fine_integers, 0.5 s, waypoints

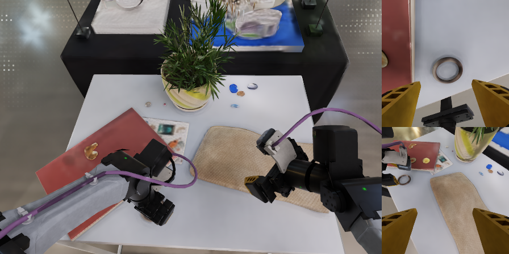R 276 -139 179, 45 56 -69, 78 -62 0, 92. L 202 144 49, -1 0 -100, -50 -86 0, 89. Camera 47 -6 728, 51 6 -86, 6 -100 -4
27577,-13902,17856,-23558,-11348,-10085,9185,20206,14418,4940,-30318,8191,205,8909

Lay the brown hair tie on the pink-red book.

27352,-13683,18343,-23296,-11273,-10172,9266,20167,14243,4324,-30344,8200,132,8976
